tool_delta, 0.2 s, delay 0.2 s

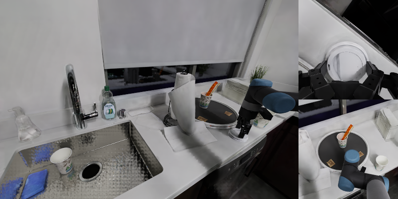R 532 431 542, 0 100 0, -42 0 -91, 74. Camera 465, 2 42 91, 100 -4 0

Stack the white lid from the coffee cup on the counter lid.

R501500503500500500486
